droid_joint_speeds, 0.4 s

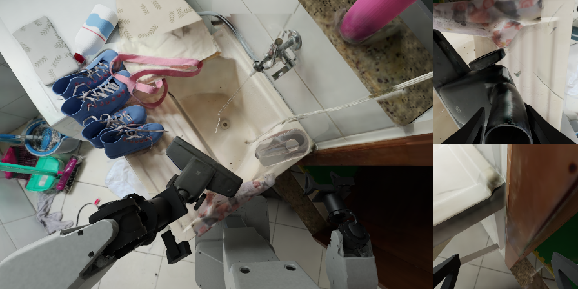R joints 39 -3 -4 138 -5 -48 -1, 360 -254 273, 78 -3 -62, -2 -100 2, 89. L joints 71 85 -79 -141 1 -7 77, 308 232 441, -7 -23 -97, -49 85 -17, 40. Camera 410 147 933, 11 -5 -99, -3 -100 4

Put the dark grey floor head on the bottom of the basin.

[0.00, 0.00, 0.00, 0.00, 0.00, 0.00, 0.00, 0.01, 0.03, -0.37, 0.00, 0.23, -0.01, -0.01, 0.09, 0.83]
